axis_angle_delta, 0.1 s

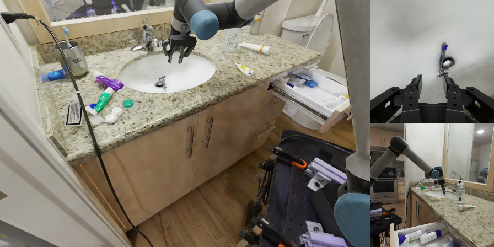R 628 451 13, 27 17 -95, -17 98 12, 34. Camera -130 425 377, 70 -3 -71, -1 -100 3

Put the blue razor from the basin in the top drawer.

position: 1.6 4.4 -5.6; rotation: 0.38 -0.71 -0.59 0.6; gripper: 3.4
